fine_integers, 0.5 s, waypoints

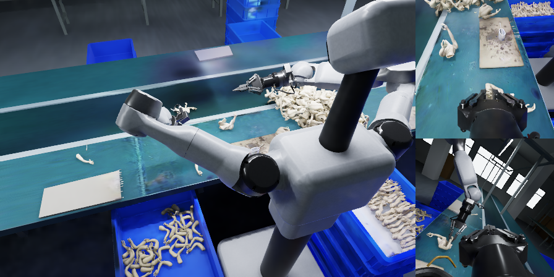R 522 64 312, 15 97 -20, 85 -2 53, 0. L 467 234 49, 2 -59 -81, -100 2 -4, 14. Camera -370 440 981, 68 -19 -71, -28 -96 0
52237,6444,31246,-11440,-17537,-15591,0,46716,23422,4874,18467,-19019,6418,1369

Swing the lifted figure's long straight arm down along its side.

54627,8852,31854,-13000,-16216,-16442,0,46859,23688,7747,18479,-19022,6473,0
